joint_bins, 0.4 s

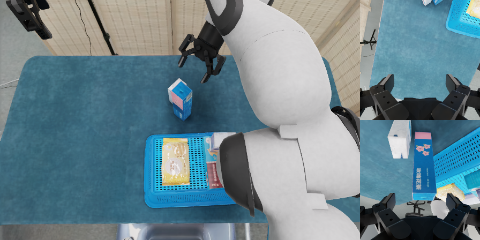R joints 19 44 -24 -66 43 74 -7, 612 -70 244, -49 46 -74, -66 -75 -2, 85. L joints -2 8 4 -82 -1 90 31, 599 266 470, 0 0 -100, -96 -27 0, 85. Camera 209 -27 830, 38 0 -92, -1 -100 0

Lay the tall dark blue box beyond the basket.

140 120 130 98 129 151 122 255 128 128 128 128 128 128 128 254
